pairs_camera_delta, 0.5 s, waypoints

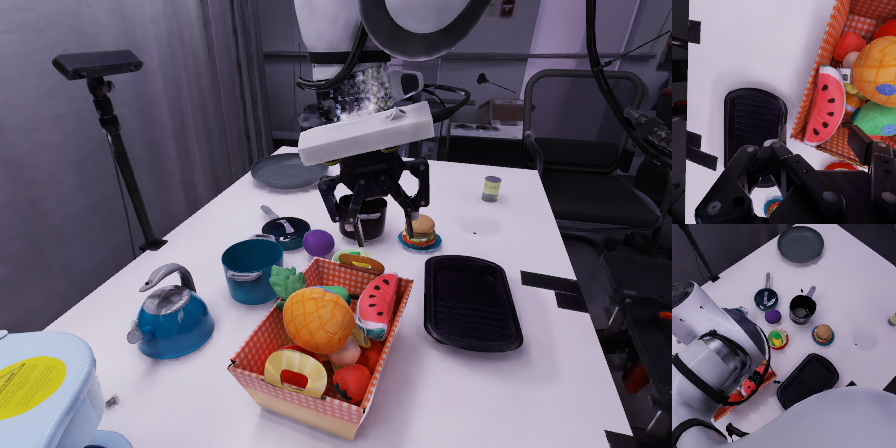R 67 17 533, 24 88 41, -97 17 20, 64. Camera 494, -1 -87 -50

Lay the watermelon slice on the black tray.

position x=-36 y=+17 z=+26 rotation rx=+2.6 ry=+12.7 rz=+2.7 grip=-1
